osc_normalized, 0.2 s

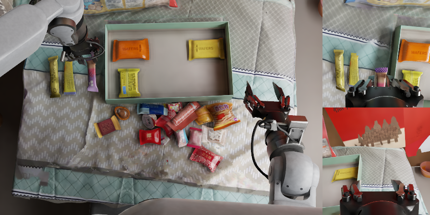R 431 -233 112, 82 12 -56, 6 -99 -12, 69. L 470 228 79, -7 -5 -100, 19 -98 4, 26. Camera 117 9 1176, 21 1 -98, 7 -100 0

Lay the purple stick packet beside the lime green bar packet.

[0.000, 0.000, 0.000, 0.000, 0.000, 0.000, -0.58, 0.049, 0.076, -0.061, 0.026, 0.000, -0.067, 0.49]
